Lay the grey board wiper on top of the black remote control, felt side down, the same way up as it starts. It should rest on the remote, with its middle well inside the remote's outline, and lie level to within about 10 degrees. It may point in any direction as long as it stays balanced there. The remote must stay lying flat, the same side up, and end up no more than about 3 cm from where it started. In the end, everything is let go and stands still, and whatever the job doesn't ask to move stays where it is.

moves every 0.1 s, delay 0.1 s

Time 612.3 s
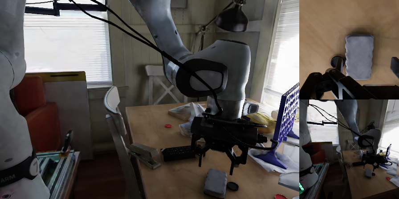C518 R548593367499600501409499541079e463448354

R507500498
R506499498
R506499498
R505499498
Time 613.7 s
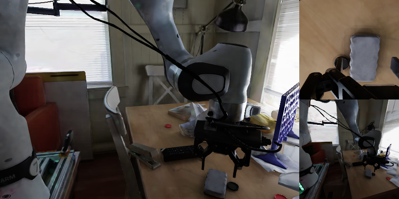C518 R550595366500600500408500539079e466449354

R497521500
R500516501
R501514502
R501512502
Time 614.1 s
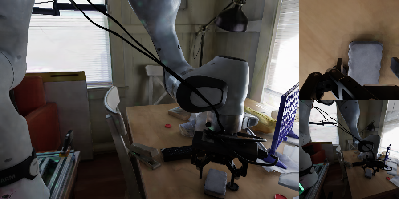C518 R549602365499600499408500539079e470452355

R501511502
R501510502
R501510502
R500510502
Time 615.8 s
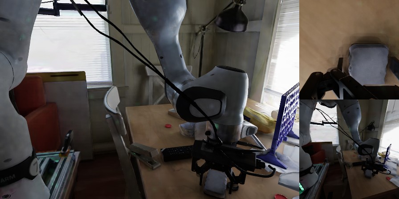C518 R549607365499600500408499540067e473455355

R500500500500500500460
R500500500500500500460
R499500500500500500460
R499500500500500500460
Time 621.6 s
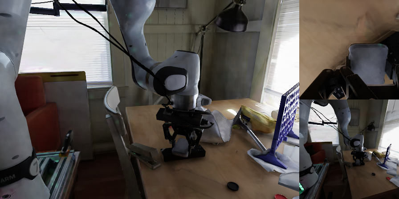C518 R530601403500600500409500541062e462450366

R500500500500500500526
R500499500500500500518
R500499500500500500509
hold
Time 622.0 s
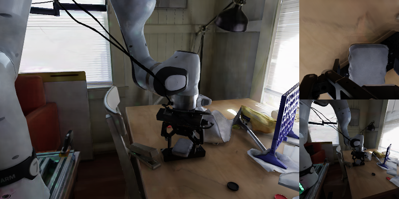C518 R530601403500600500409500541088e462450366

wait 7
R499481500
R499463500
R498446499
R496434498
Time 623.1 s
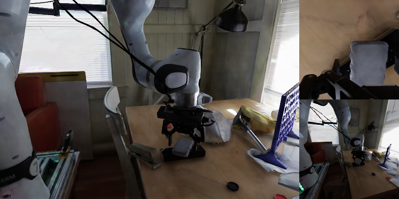C518 R531598404500600500409500541088e460448365

R494429498
R492429497
R491449497
R491470498
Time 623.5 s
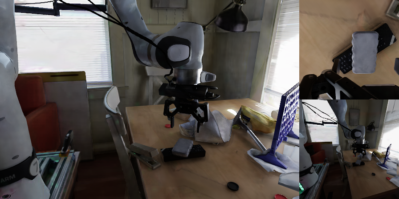C518 R532579404501600500409501541088e450442360

R491488499
R491499499
R491502499
R491502499
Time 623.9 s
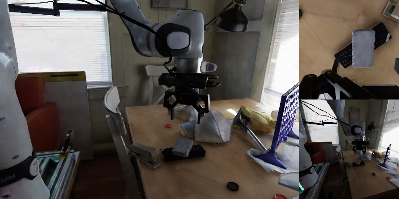C518 R532573403501600500409501541088e445440357

R493501500
R495500500
R497498500
R499498500
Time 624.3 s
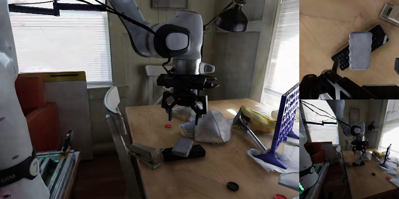C518 R530574403500600499409500541088e445440357

R500498499
R500498499
R500498499
hold
hold
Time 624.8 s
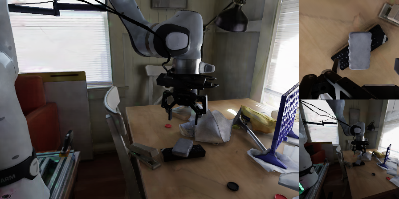C518 R530573403500600500409500541088e445440357

hold
hold
hold
hold
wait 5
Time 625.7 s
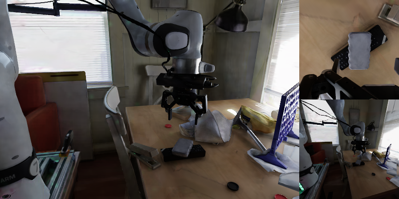C518 R530573403500600500409500541088e445440357

hold
hold
hold
hold
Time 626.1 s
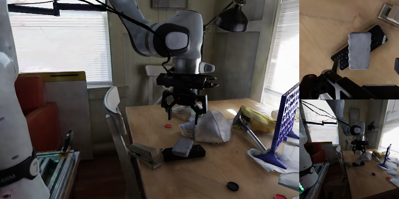C518 R530573403500600500409500541088e445440357

done
